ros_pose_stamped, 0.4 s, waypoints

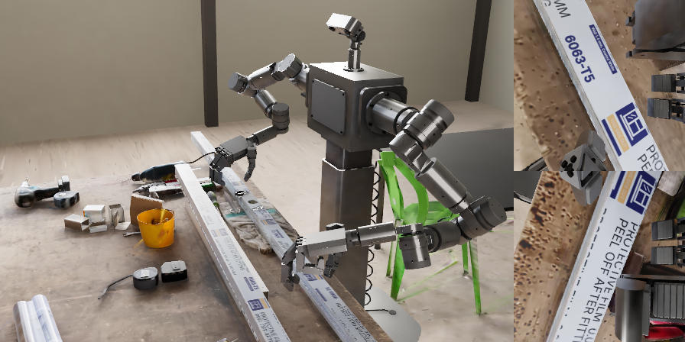R 304 -343 61, -3 6 -100, -97 26 4, 73, tips -59 -51 145, -80 -135 144, -57 -155 142, -6 -90 63. L 332 439 58, -14 -3 -99, 99 2 -14, 70, tips -59 73 136, -71 149 129, -51 179 130, -11 105 32. Camera 943 1678 861, -32 -88 -34, -94 34 0
right_pose: {position: {x: 0.3041, y: -0.3429, z: 0.0615}, orientation: {x: -0.608, y: 0.793, z: 0.032, w: 0.008}}
right_gripper: {position: 0.0735}
right_thumb: {thumb_x: -0.0587, thumb_y: -0.0510, thumb_z: 0.1455}
right_index: {index_x: -0.0803, index_y: -0.1355, index_z: 0.1444}
right_middle: {middle_x: -0.0566, middle_y: -0.1550, middle_z: 0.1425}
right_ring: {ring_x: -0.0058, ring_y: -0.0898, ring_z: 0.0628}
left_pose: {position: {x: 0.3321, y: 0.4387, z: 0.0584}, orientation: {x: -0.698, y: -0.712, z: 0.061, w: 0.037}}
left_gripper: {position: 0.0704}
left_thumb: {thumb_x: -0.0586, thumb_y: 0.0729, thumb_z: 0.1357}
left_index: {index_x: -0.0709, index_y: 0.1493, index_z: 0.1286}
left_middle: {middle_x: -0.0506, middle_y: 0.1789, middle_z: 0.1300}
left_ring: {ring_x: -0.0111, ring_y: 0.1049, ring_z: 0.0323}

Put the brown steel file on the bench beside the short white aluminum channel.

right_pose: {position: {x: 0.3022, y: -0.3425, z: 0.0511}, orientation: {x: -0.609, y: 0.793, z: 0.032, w: 0.008}}
right_gripper: {position: 0.0742}
right_thumb: {thumb_x: -0.0587, thumb_y: -0.0514, thumb_z: 0.1453}
right_index: {index_x: -0.0802, index_y: -0.1352, index_z: 0.1443}
right_middle: {middle_x: -0.0563, middle_y: -0.1546, middle_z: 0.1424}
left_pose: {position: {x: 0.3326, y: 0.4384, z: 0.0484}, orientation: {x: -0.699, y: -0.711, z: 0.063, w: 0.036}}
left_gripper: {position: 0.0731}
left_thumb: {thumb_x: -0.0585, thumb_y: 0.0732, thumb_z: 0.1355}
left_index: {index_x: -0.0705, index_y: 0.1487, index_z: 0.1285}
left_middle: {middle_x: -0.0506, middle_y: 0.1787, middle_z: 0.1301}
